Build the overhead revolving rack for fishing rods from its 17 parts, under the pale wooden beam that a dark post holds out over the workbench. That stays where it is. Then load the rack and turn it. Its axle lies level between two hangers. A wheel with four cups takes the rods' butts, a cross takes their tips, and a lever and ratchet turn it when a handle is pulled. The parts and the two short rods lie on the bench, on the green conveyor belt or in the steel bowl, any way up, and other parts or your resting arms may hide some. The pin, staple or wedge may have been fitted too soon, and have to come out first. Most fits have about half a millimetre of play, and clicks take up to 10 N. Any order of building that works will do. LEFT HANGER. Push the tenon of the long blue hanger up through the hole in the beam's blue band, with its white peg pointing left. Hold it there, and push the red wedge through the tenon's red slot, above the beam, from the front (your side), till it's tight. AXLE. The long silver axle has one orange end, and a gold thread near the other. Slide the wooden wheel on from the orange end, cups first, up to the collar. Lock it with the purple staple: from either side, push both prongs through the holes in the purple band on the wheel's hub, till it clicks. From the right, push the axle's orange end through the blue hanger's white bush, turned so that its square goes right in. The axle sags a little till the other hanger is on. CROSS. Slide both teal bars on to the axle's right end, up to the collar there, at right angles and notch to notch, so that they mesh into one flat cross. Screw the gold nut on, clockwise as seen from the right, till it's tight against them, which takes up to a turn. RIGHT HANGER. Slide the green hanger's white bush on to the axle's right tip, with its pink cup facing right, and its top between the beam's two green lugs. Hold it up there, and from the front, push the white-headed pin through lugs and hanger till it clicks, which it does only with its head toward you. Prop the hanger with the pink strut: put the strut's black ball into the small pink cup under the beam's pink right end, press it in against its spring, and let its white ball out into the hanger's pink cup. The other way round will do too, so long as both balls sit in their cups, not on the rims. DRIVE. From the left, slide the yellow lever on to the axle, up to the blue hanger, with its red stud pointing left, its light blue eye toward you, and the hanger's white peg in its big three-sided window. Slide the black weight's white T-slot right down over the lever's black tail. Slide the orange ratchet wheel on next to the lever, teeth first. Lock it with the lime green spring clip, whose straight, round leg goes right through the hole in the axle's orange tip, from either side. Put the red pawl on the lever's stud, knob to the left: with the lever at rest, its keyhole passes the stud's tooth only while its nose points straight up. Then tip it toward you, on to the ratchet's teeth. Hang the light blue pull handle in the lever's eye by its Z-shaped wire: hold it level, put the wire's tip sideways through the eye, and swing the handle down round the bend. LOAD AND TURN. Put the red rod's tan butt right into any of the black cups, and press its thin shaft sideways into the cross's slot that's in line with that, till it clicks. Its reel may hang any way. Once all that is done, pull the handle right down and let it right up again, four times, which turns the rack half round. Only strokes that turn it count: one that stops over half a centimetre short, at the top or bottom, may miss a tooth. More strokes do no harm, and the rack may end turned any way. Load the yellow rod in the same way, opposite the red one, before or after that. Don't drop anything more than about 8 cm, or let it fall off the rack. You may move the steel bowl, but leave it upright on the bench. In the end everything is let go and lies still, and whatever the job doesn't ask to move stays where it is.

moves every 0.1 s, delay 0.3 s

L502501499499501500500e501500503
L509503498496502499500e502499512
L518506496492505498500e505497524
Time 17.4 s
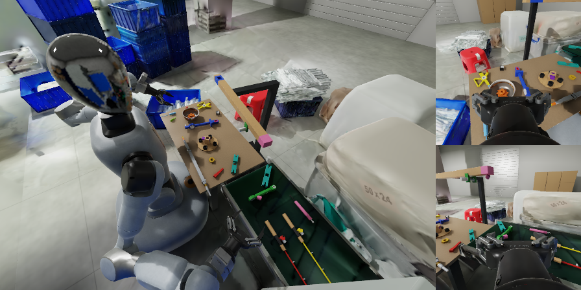C549 R537679307562526574577499436102e409695274 L424683504580559510512499401102e305652429

L525510494488507498500e508495536
L531514492485509498500e513492545
L535516491483510499500e518490552
L537518491481510500500e525487558
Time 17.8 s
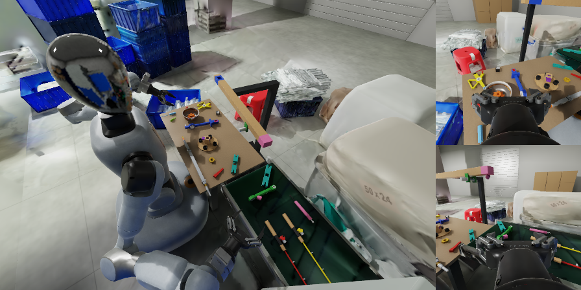C549 R537679307562526574577499436102e409695274 L430684502582558501507491401102e306651436

L538520491480510502500e532483561
L537522493480509505500e539479561
L537522496482508507500e546476560
L535522501484507509500e552473556
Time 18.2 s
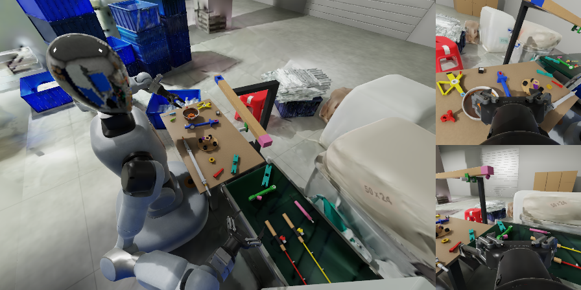C549 R537679307562526574577499436102e409695274 L445689497581553474493466406102e315646457

L533521505486506511500e557470551
L531520511490504512500e560468543
L529517516493502512500e560468535
L528514518495501511500e560469527
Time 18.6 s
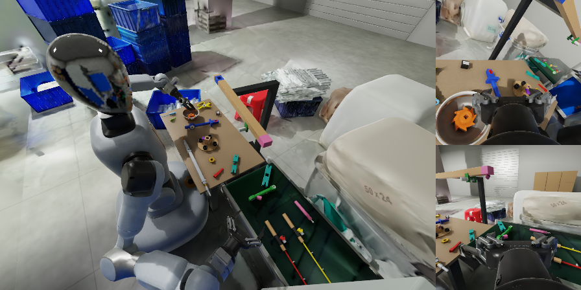C549 R537679307562526574577499436102e409695274 L461697495572550452486442420102e334636480

L525509523498500510500e557468520
L524504524501499509500e552471513
L522501523503499508500e545475508
L518499520503499506500e537480504
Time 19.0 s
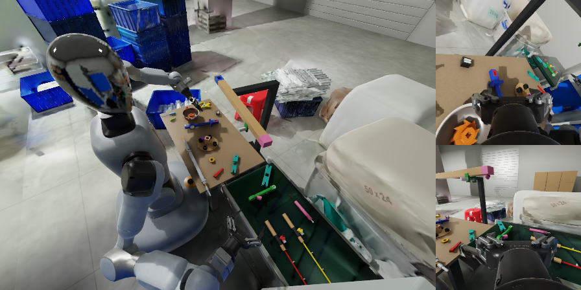C549 R537679307562526574577499436102e409695274 L474702499562554443493432427102e358623494

L514498516502499504500e528485502
L507499510502499502500e516491500
L503500505e506496500
hold
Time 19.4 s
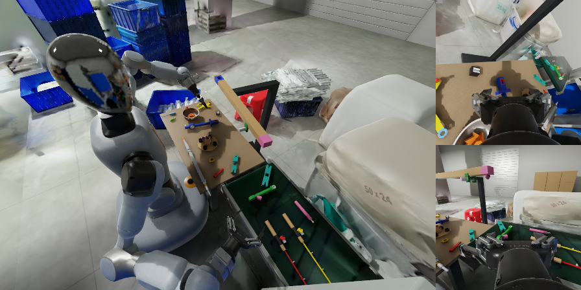C549 R537679307562526574577499436102e409695274 L483701507557561445500434425102e375614498

hold
hold
hold
L499504497499501502500e506498500
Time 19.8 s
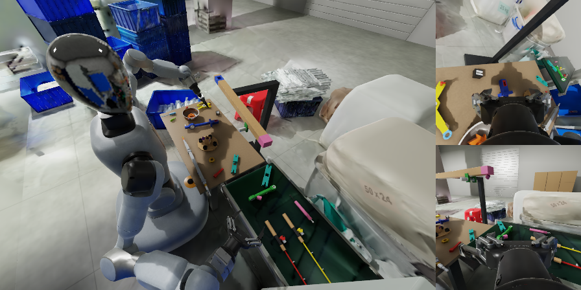C549 R537679307562526574577499436102e409695274 L484701509557562447501435424102e379611498

L496513490496502506500e519494500
L492523483493503511500e536489499
L486532480492503515500e549487497
L483534483493503517500e558487493
L482530489495502518500e562489488
L485523496498502516500e561492485
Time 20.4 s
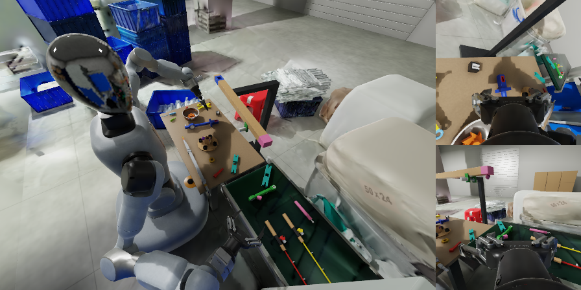C549 R537679307562526574577499436102e409695274 L483706503549563440505429430102e389609497

L489516500500502513500e554496483
L493511503501502511500e542499484
L495507503501501507500e526500490
L497503503501500503500e510499495
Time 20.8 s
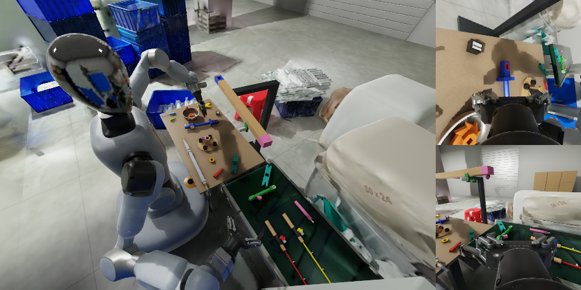C549 R537679307562526574577499436102e409695274 L478715498534567434518426435102e412605493

L497502502
hold
hold
hold
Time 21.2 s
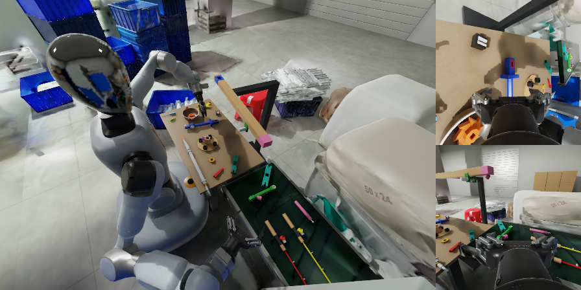C549 R537679307562526574577499436102e409695274 L477718499527570434523429434102e422605489

L501503496500500500460
L503507493500500500460
L503509490500500500460
L503510489500500500465
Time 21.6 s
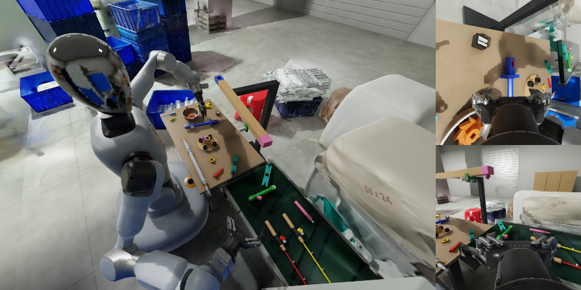C549 R537679307562526574577499436102e409695274 L477718499527570434524429434098e422605489

L503509489499500500477
L503509489499501500488
L502508492
L502506494e508500496
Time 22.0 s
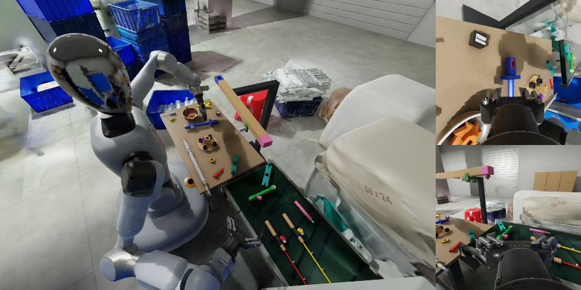C549 R537679307562526574577499436102e409695274 L478721496528570435524429434046e423605489

L502504495e508499496
L500505495
L500505496
L500505495
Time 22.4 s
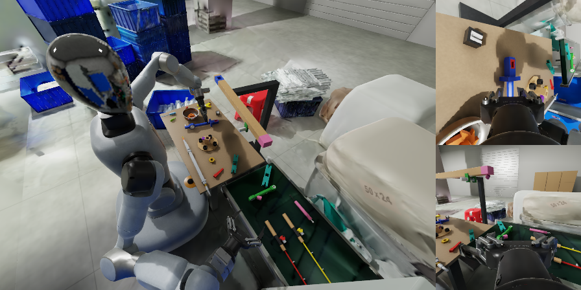C549 R537679307562526574577499436102e409695274 L480724493527570434523429434039e425606488

L500503496
L500501498
L500501499500500500461
L500501499500500500461
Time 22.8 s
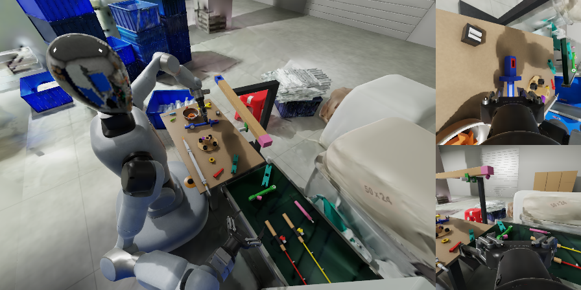C549 R537679307562526574577499436102e409695274 L480725492527570434523429434039e426606488

L500500499500500500473
L500500499500500500481
L500501499500500500481
L500500500500500500481
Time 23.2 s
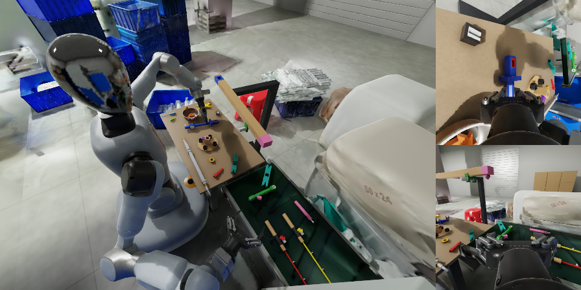C549 R537679307562526574577499436102e409695274 L480726491527570434523429434020e426606488

L500495500
L500489500
L500478500
L500471501
L501468501
L501469501e500477490
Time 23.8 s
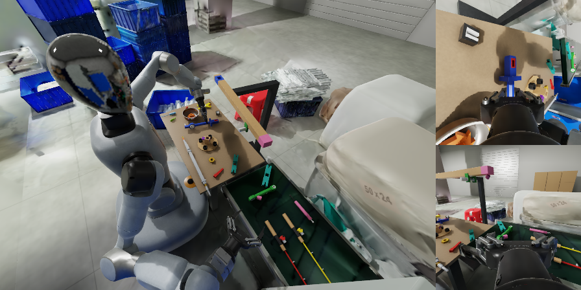C549 R537679307562526574577499436102e409695274 L480723491527570434523429434020e426604487

L500481501e502486492
L500493501
hold
hold
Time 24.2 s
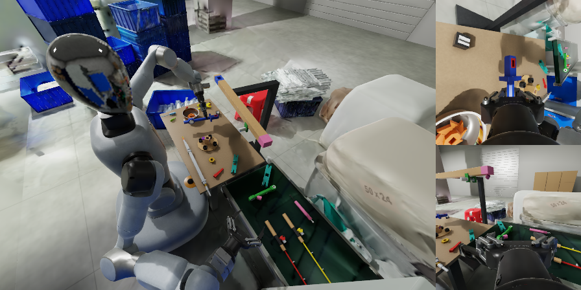C549 R537679307562526574577499436102e409695274 L480712491527570434523429434020e425596485

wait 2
L500499500500500497490e494499503
L500498496499503491490e479501511
L501495492499505481490e458505520
L509487489500507472490e440509525
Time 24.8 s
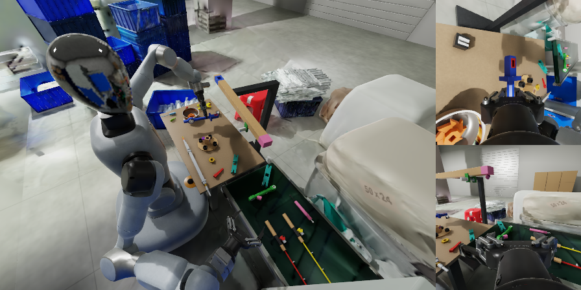C549 R537679307562526574577499436102e409695274 L480711491527570434523429434020e423596485

L518474487502507465490e429515524
L529459490504505459490e424519519
L531446495507503457490e426523513
L528439501508500460490e434524506
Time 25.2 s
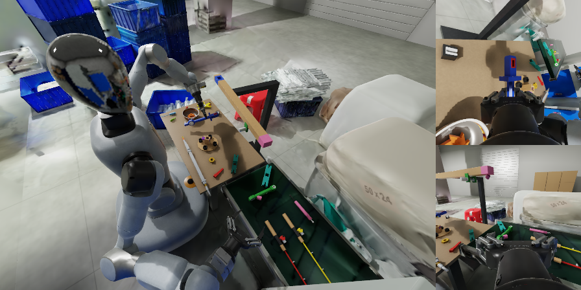C549 R537679307562526574577499436102e409695274 L481709489541561432495427431020e406598492

L522442503507499468490e448522502
L513460503505499480490e468515500
L506481501502499491490e487506499
L501495500
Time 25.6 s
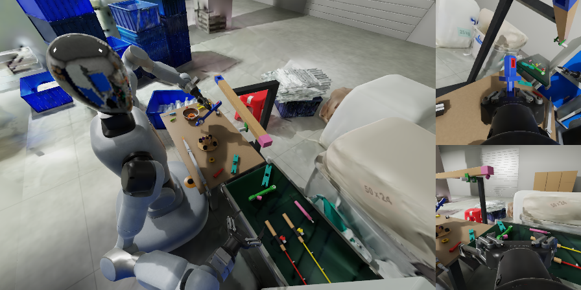C549 R537679307562526574577499436102e409695274 L492689488567538436456450425020e380607497

hold
hold
hold
hold
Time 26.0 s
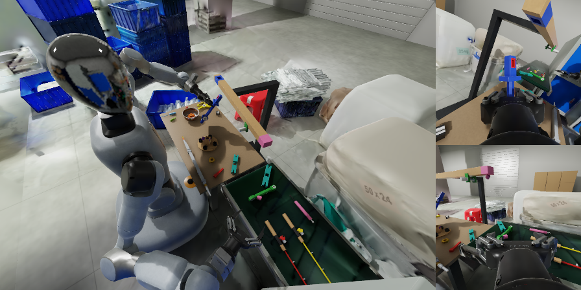C549 R537679307562526574577499436102e409695274 L494681488572531437451458424020e373610497

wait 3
L503501498501500498490e499503500
L509502493503499493490e495510501
L516501488505497486490e490520502
L520493486506494480490e484527501
L520481488505492476490e480529499
L516468492505491474490e479527497
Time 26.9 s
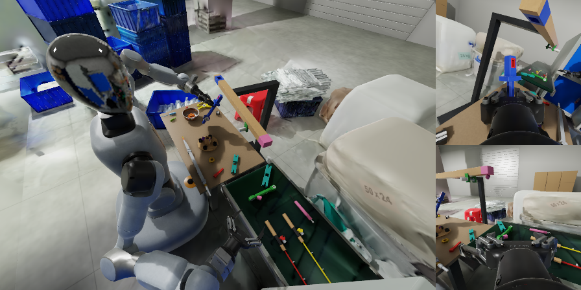C549 R537679307562526574577499436102e409695274 L497682488575527440450466421020e371613497

L509462497504490476490e478522496
L503463500503491480490e481515495
L499475501501494488490e487508496
L499489499500498496490e494503498
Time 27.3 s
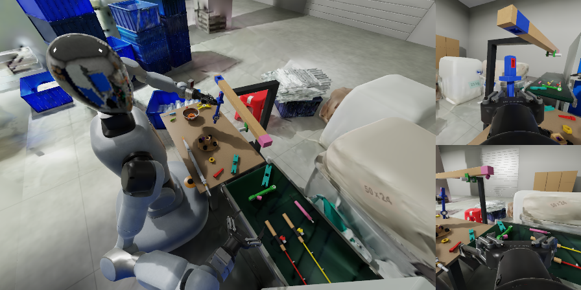C549 R537679307562526574577499436102e409695274 L505672486588504452453491412020e364623496

L500498499
hold
hold
hold
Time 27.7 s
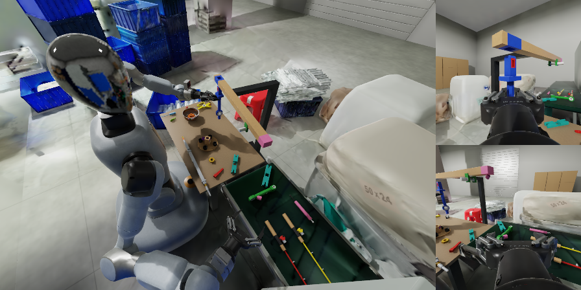C549 R537679307562526574577499436102e410695274 L505664486591492459459499409020e359627495

hold
R502501503499500499500e503502501
R509504510496498497500e511508505
R517505521492496493500e524515510
R525503531489495489500e534520515
R530498537487494487500e541522518
R531493539486493486500e546520520
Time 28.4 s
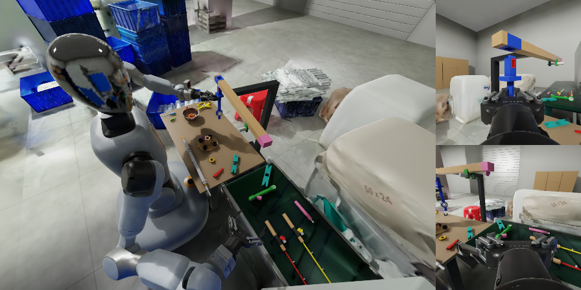C549 R539681309562528573578494437102e413697276 L505664486591492459459499409020e359627495

R531488537485494485500e546517520
R529484532487496486500e541513519
R523483526490496488500e534508515
R514488517494497492500e522504509
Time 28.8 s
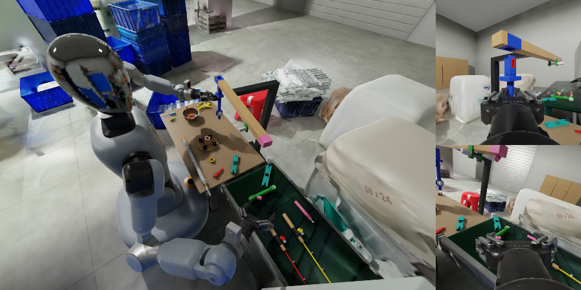C549 R551683321562533571578468447102e427705282 L505664486591492459459499409020e359627495

R505494508497499497500e510502504
R501497502
R500498501
hold
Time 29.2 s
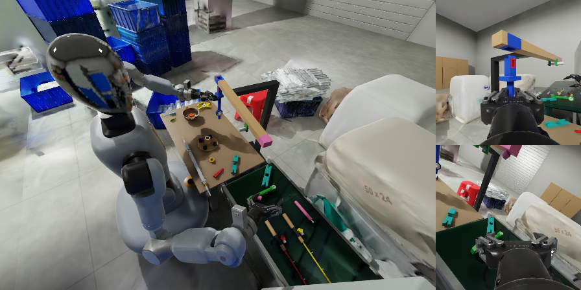C549 R559678329564534569575451455102e439708287 L505664486591492459458499409020e359627495

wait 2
R502498503499499499500e503499498
R507494511496496497500e512495491
R514488522491492493500e524490481
R519484531487489490500e535482473
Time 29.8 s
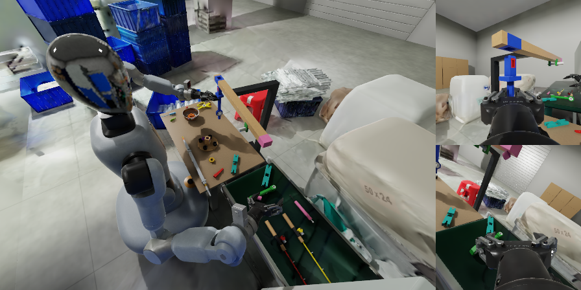C549 R559678330564534569575451455102e441708287 L505664486591492459458499409020e359627495

R521484537483487489500e543474467
R522486539479486488500e548465463
R521489538477485487500e550456462
R519495532475486487500e547449463
